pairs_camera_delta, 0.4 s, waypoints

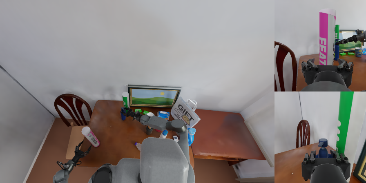R -165 206 1341, -81 -22 55, 54 -64 54, 55. L -453 468 1096, 38 -63 68, 92 31 -23, 89. Camera 1366, 3 -63 -78

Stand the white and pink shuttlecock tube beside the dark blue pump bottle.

R: position x=+32 y=+13 z=-18 rotation rx=-0.6 ry=+0.6 rz=-0.7 grip=+1 | L: position x=+25 y=-36 z=+34 rotation rx=+0.2 ry=+0.4 rz=+0.5 grip=-17
